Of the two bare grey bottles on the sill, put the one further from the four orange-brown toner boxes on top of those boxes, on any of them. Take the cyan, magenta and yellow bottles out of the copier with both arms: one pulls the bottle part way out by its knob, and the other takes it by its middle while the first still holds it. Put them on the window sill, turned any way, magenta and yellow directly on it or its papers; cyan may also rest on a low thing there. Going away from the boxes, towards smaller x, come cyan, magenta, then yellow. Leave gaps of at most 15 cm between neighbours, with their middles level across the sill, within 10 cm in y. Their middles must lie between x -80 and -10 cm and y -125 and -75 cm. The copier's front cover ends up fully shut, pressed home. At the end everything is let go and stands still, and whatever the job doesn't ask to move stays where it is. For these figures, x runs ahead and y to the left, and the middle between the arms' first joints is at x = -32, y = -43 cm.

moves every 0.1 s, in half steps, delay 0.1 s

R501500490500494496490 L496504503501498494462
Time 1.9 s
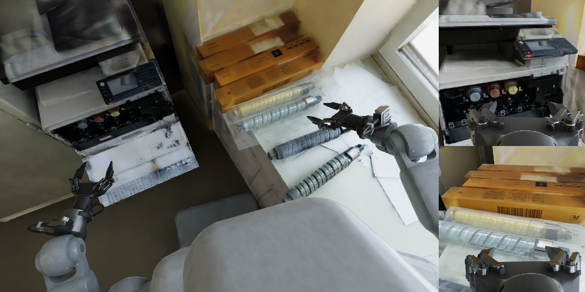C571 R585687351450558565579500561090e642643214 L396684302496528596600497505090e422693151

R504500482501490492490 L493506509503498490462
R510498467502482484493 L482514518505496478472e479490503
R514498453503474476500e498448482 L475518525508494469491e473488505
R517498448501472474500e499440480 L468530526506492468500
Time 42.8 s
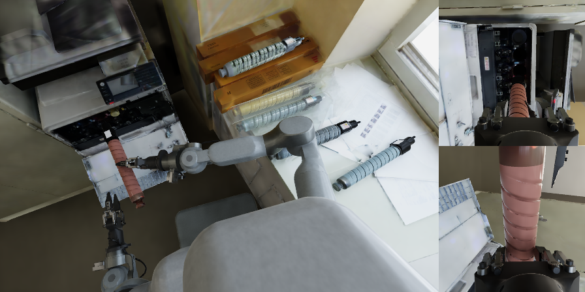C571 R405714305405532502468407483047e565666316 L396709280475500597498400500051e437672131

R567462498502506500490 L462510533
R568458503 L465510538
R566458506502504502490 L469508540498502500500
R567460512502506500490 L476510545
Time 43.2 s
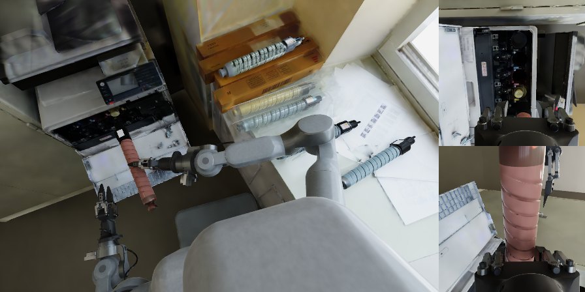C571 R419709305406533505466407484047e578662315 L389709288477500597498400500051e430678136

R567460510502506500490 L483510552e481544538
R567458512502506502490 L489510555498502498500e483544538
R566458516502506500490 L495508554
R568460519502506500490e567458480 L501510557498502500500
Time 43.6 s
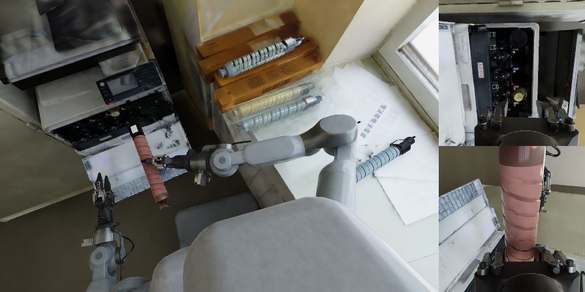C571 R431705307407535509464408485047e590658312 L387709297478500598498400500051e426685142

R564456520504506502490 L505510555
R566458520504506500490 L505510555498504500500
R566460518502506500490 L507512557
R566462518502508500490 L505510557
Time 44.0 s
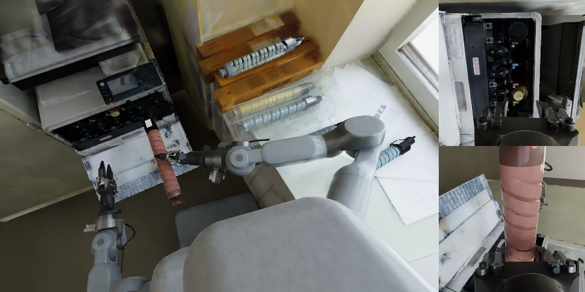C571 R446699310408536513462408486047e605650306 L387709310480500598498400500051e421692152

R566462522504508500490 L507510555
R568462523504506500490 L507510557498502500500
R567462525504508500490 L507512557
R567464527502508498490 L505512555496502498500e498534550
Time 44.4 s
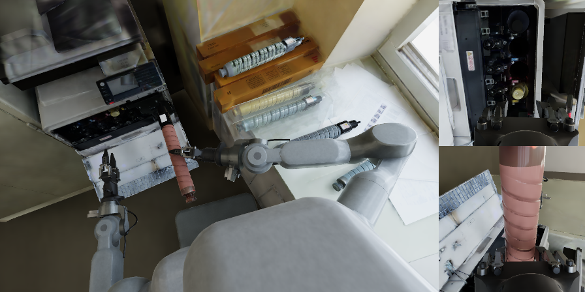C571 R460695314409538518460409488047e618645297 L389709322481500598498400499051e418698162

R568464523502508498490 L507512557e502532551
R567464527504508500490 L507510557498502500500
R569466527504508500490 L507512557
R569468527502510498490 L505514557498502500500
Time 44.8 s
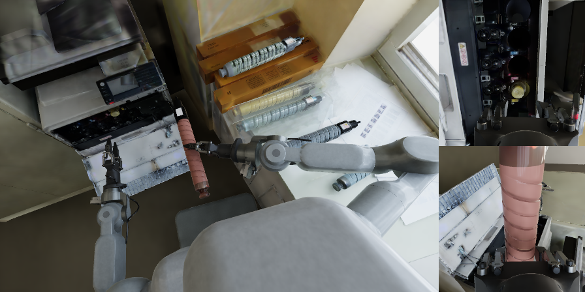C571 R472691317411540522457410489047e628641286 L390709332482500598498400500051e417703171

R567466529502510498490 L507512555
R567470527504510499490 L507512555496502498500
R571472529504510499490 L509514558
R571474527502510496490 L507512557498502500500
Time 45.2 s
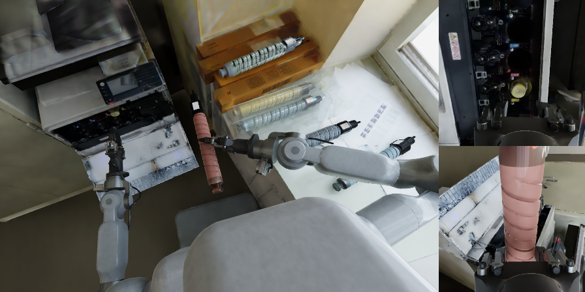C571 R487688321414543527454412492047e637637270 L391708345483500599498400500051e416708182

R571474527502512496490 L505514541
R571474527502512496490 L503514527
R569476525502512496490 L504514519
R571476527502512496490 L503514510
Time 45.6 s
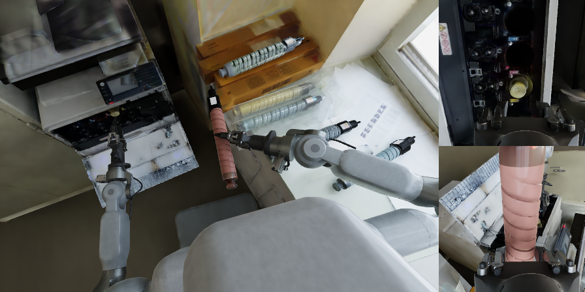C571 R502685326418546533450414496047e642635256 L392708352484500599498400499051e416709189

R572478523503512494490 L502514502
R571480525503514494490 L502514500
R572478523503514494490 L504512500
R572480519501514494490 L504512500
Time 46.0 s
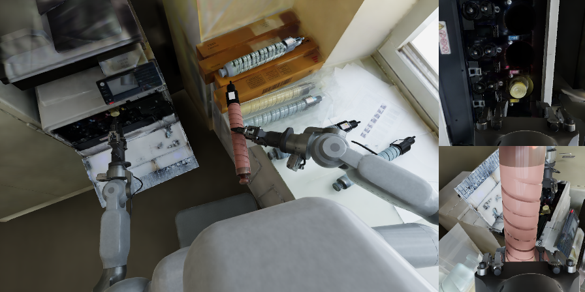C571 R516684329424551540445417501047e645634242 L392709352484500599498400499051e416710190

R572480519501514494490 L502512500
R572480517503516494490 L500510500
R575482515503516492490 L500506500
R575482513501516492490
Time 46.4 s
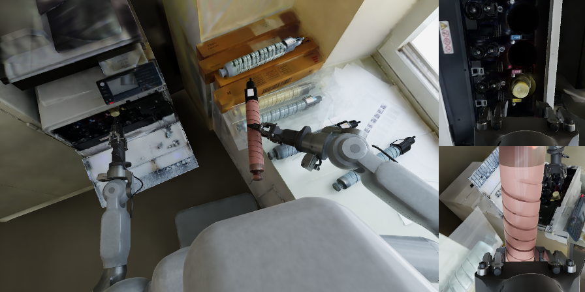C571 R531682331431556547440420507047e645634229 L392710352484501599498400500051e416710190

R573482511501516492490
R575480509501518490490
R574482507499518490490e491512446
R572480503499516490490e488514448
